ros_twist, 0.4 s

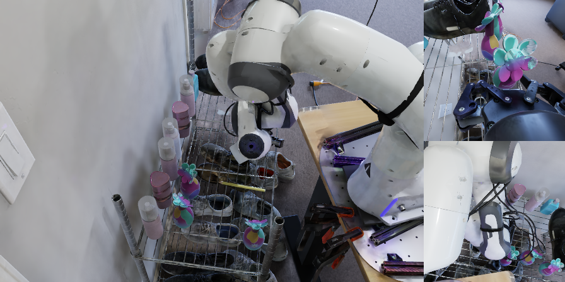R 201 -380 -180, -26 -65 -71, -93 37 0, 87. Camera 448 477 856, -5 -64 -77, -100 8 -1

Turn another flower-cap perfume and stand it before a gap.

twist: {linear: {x: -0.002, y: 0.000, z: 0.001}, angular: {x: 0.00, y: -0.01, z: 0.01}}
gripper: {position: 0.048}
